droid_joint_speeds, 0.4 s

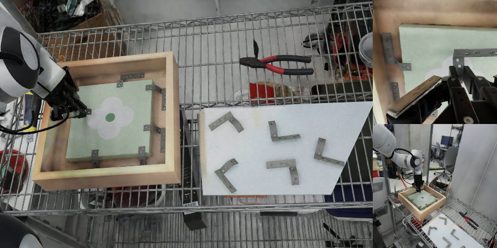R joints 14 57 5 -68 -15 121 108, 720 192 101, -1 -15 -99, 99 13 -3, 15. Camera 295 -207 866, 44 17 -88, 6 -98 -16

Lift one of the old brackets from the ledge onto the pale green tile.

[0.07, 0.25, -0.08, 0.40, -0.03, -0.19, 0.08, 1.00]
